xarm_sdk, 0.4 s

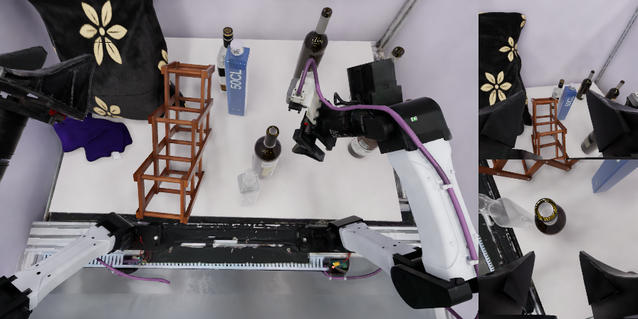R 217 -160 286, 25 66 -71, 94 -33 2, 66. L 208 219 547, 94 -29 19, -33 -92 21, 84. Camera -32 -23 830, 33 0 -94, 1 -100 0
right.set_servo_cartesian([216.8, -160.2, 286.0, 178.0, -45.0, 72.2])
right.set_gripper_position(662)
left.set_servo_cartesian([207.8, 218.8, 547.1, 48.5, -73.5, 113.2])
left.set_gripper_position(850)

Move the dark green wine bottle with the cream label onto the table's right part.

right.set_servo_cartesian([211.9, -144.7, 296.3, 179.4, -49.9, 73.1])
right.set_gripper_position(656)
left.set_servo_cartesian([207.6, 218.8, 547.3, 48.4, -73.5, 113.4])
